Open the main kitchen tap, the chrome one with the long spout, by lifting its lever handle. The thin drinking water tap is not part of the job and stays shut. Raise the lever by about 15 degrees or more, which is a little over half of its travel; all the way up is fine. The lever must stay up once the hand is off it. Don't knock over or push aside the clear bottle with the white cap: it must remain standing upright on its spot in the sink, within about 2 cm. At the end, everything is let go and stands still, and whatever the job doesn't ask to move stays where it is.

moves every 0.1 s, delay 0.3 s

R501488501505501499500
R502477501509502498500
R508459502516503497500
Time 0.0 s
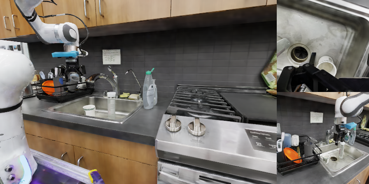C512 R400530461501599488400502508089e394423355

R513445500522505496500
R523441499526507495500
R531443498527507495500
R537455499525507495500
R540467501523506496500
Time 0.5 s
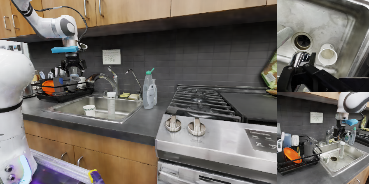C512 R402520466503600503401503510089e392422348

R536479501519505496500
R538486505518504496500
R540490509518503495500
R537492509517502495500
R538495512517502495500
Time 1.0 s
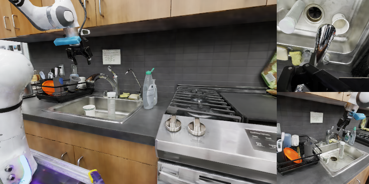C512 R415503469509594533402503520089e389423332

R536497514517502495500
R534499515516502496500
R525502510511501497500
R519505512509501497500
R515505513508501498500
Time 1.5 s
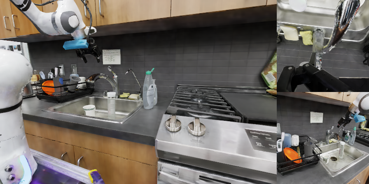C512 R429500476516583553403502525089e389423332

R513505514507501498500
R512505512506501498500
R512504510506501498500
R510504508505501499500
R509504507505500499500
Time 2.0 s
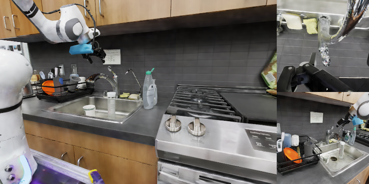C512 R435500481519576562404502527089e391423336

R509503506505500499500
R508503506504500499500
R505503504503500499500
R502503502
R501502501
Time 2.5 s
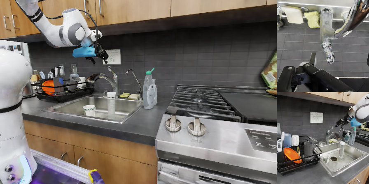C512 R438501485521572566404501529089e393422341

hold
hold
hold
hold
hold
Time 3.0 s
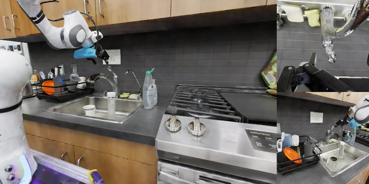C512 R439502486521571568404501529089e394422342

hold
hold
hold
hold
hold
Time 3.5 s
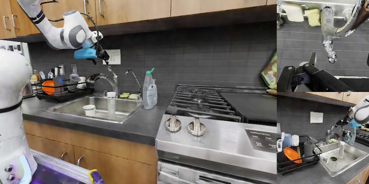C512 R439502486521570568404501529089e394422342

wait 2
R506504512500500500471
R512509525500500500471
R516512533500501500475
R519514544500501500485
R520515551500501500495
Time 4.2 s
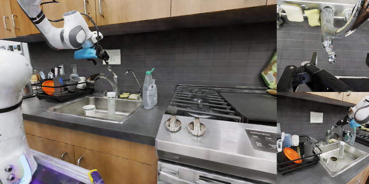C512 R439502486521570568404501529081e394422344

R520514550
R517510541
R514506532
R510502521500501500460
R507498514500500500460
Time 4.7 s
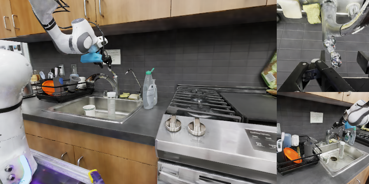C512 R444508498521570568404501529061e398423357

R505497509500500500460
R504497507500500500460
R503497506500500500464
R503498506500500500473
R502498506500500500477
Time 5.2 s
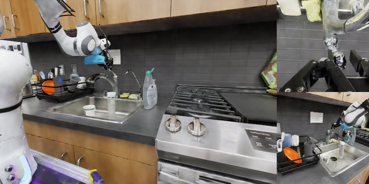C512 R446510504521570568404501529032e401424363

R502498506500500500477
R502498506500500500477
R502498506
R502498506
R502498506
R502498506
R505492511
R507487516
R509482522
R512478527
R512479529
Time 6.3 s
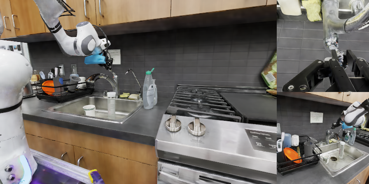C512 R446509504521570568404501529024e401424363

R512482528
R511485525501501499490
R510489521
R509491518
R509493517
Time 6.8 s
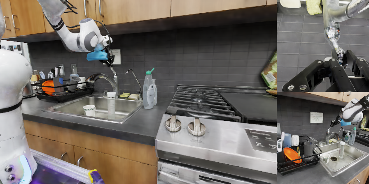C512 R448504509521571568404501529024e401425365

R509494516
R509494516
R500500500500500500490
hold
R500500499
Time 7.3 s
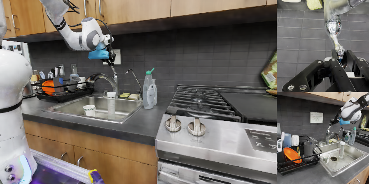C512 R449502513521570568404501529024e402425368

R499500498
R499499497
R499499496
R498499495
R498499494
R498499494
R498499494500500500540
R498499493500500500540
R497499492500500500540
R497499491500500500540
R492494477500500500540
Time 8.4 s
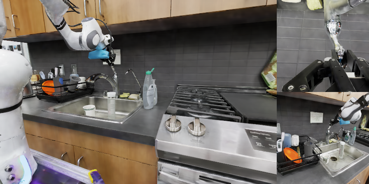C512 R449502513521571568404501529029e402425367

R489490467501501499536
R488490462501501499527
R487490459500501500518
R488492461500501500508
R489494464
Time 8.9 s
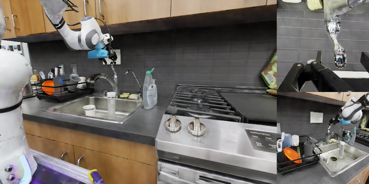C512 R449500510521570568404501529076e401424365

R490497468
R491499471
R493500475
R493500477
R494499478
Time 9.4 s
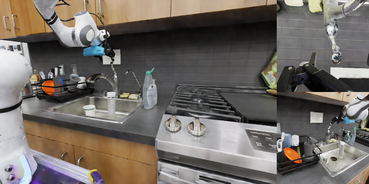C512 R446497501522569569404501529089e398423355

R494499479
R494500480
R495501482
R496502485
R496503487
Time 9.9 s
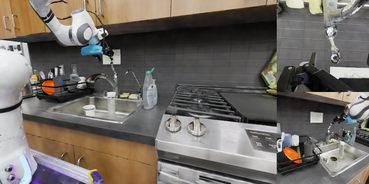C512 R445495497522569569404501529089e397422351

R497503488
R497503488
R497503489
R497502490
R498500492
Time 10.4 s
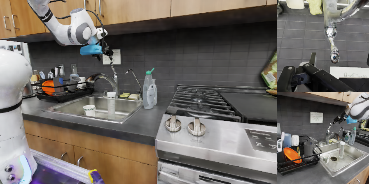C512 R444495496522569569404501529089e396422349

R499500495
R500500498
hold
R502501502
R502501502
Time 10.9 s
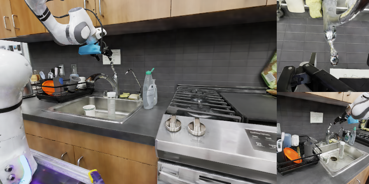C512 R443496493522570568404501530089e395422347

R502500502
R501500502
R501500502
R501500502
R501500502
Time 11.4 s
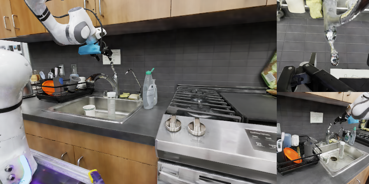C512 R443496493522570568405501530089e395422347

R501500502
R501500502
R500500503
R500500503
R500500503
R500500503
R500499503
R500499502
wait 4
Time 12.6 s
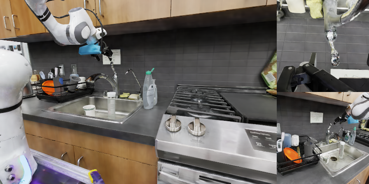C512 R444496493522570568405501530089e395422347

hold
hold
hold
hold
hold
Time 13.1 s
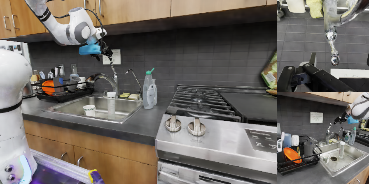C512 R444496493522570568405501530089e395422347

hold
hold
hold
hold
hold
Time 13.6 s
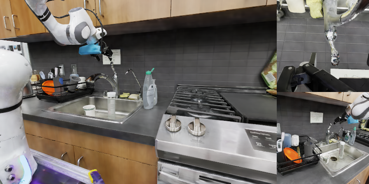C512 R444496493522570568405501530089e395422347

done
